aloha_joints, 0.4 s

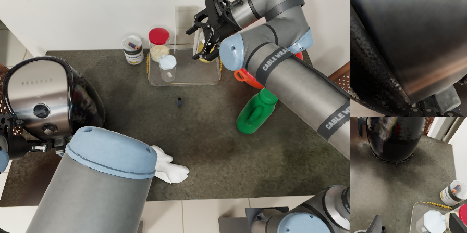R joints -66 -98 -96 -50 127 -73, 556 -18 348, 8 69 -72, 95 17 26, 87. L joints -16 -73 -134 -80 65 88, 307 471 138, 33 -37 -87, -24 -92 30, 0. Camera 59 54 858, 43 -2 -90, -4 -100 1
[-0.279, -1.273, -2.342, -1.393, 1.132, 1.539, 0.00, -1.146, -1.706, -1.684, -0.865, 2.215, -1.278, 0.99]

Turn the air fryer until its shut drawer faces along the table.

[-0.286, -1.139, -2.445, -1.356, 1.095, 1.385, 0.00, -1.146, -1.706, -1.684, -0.865, 2.216, -1.278, 1.00]
